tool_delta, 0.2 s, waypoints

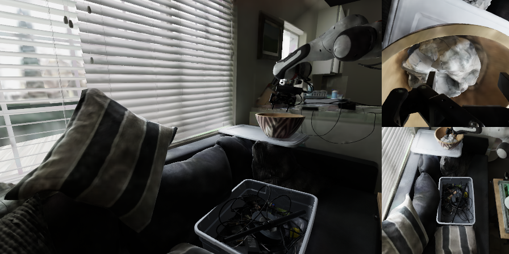R 566 159 1191, -7 95 30, -92 -18 36, 80. Camera 392, -1 21 98, 100 3 0

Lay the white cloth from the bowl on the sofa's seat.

R485499545504497500499
